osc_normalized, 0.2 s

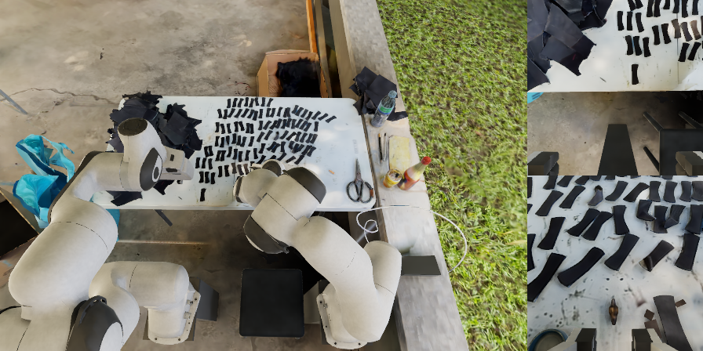R 512 -64 38, 48 -8 -87, -17 -99 0, 24. L 325 305 306, -2 1 -100, 0 -100 -1, 78. Camera -100 -32 1159, 47 2 -89, 2 -100 -1

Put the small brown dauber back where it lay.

[0.004, -0.005, 0.004, 0.002, 0.006, 0.001, 0.35, 0.000, 0.000, 0.000, 0.000, 0.000, 0.000, -0.99]
